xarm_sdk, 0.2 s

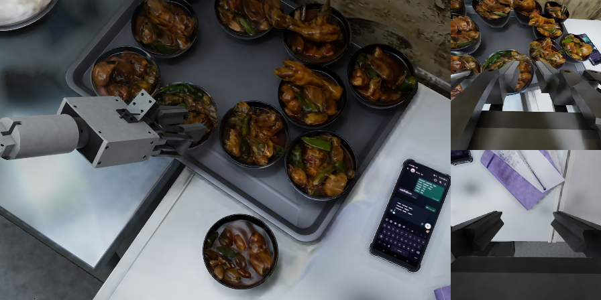R 406 -474 178, 3 1 -100, 0 -100 -1, 74. L 530 96 100, 62 -30 -73, -25 -95 18, 28. Camera 236 -162 1043, 29 19 -94, 55 -84 0
right.set_servo_cartesian([405.6, -473.7, 177.9, -179.3, -1.6, 0.2])
right.set_gripper_position(850)
left.set_servo_cartesian([529.5, 95.9, 100.0, 165.8, -41.6, -5.0])
left.set_gripper_position(317)

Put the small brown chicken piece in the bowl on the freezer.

right.set_servo_cartesian([405.4, -473.7, 177.6, -179.4, -1.6, 0.2])
left.set_servo_cartesian([529.4, 94.8, 97.1, 165.7, -41.5, -4.9])
left.set_gripper_position(374)
